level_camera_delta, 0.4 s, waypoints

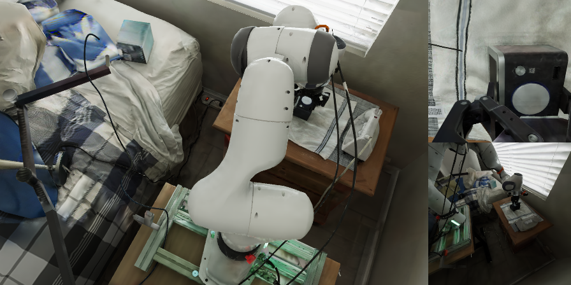R 363 1109 726, -3 100 -1, 91 2 -42, 75. Camera 1433, 1 89 45, 100 -1 0

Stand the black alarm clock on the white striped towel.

R511499496500501497460
